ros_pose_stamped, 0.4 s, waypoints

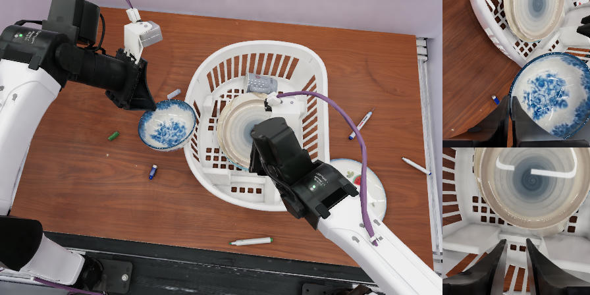R 311 -66 152, 59 20 -78, 13 -98 -16, 25. L 373 174 226, 19 -64 -74, -60 -68 43, 5. Camera 144 3 778, 26 3 -96, 11 -99 0
right_pose: {position: {x: 0.3109, y: -0.0656, z: 0.1518}, orientation: {x: -0.943, y: -0.037, z: -0.317, w: 0.095}}
right_gripper: {position: 0.0248}
left_pose: {position: {x: 0.3730, y: 0.1741, z: 0.2257}, orientation: {x: 0.893, y: -0.267, z: 0.198, w: 0.302}}
left_gripper: {position: 0.0046}

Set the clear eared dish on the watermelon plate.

right_pose: {position: {x: 0.3601, y: 0.0022, z: 0.1016}, orientation: {x: -0.955, y: -0.106, z: -0.272, w: 0.055}}
right_gripper: {position: 0.0244}
left_pose: {position: {x: 0.3069, y: 0.2747, z: 0.1807}, orientation: {x: 0.843, y: -0.383, z: 0.262, w: 0.271}}
left_gripper: {position: 0.0000}
